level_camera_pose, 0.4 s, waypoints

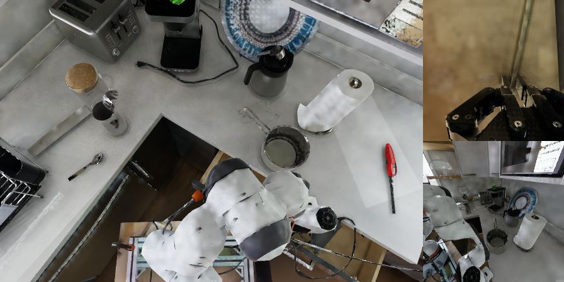R 354 1169 45, -1 100 -1, -73 -1 -68, 18. Camera 1015, 0 94 34, 100 0 0
R588792261499600499427499432018

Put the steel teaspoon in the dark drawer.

R587760261500600500433500426018
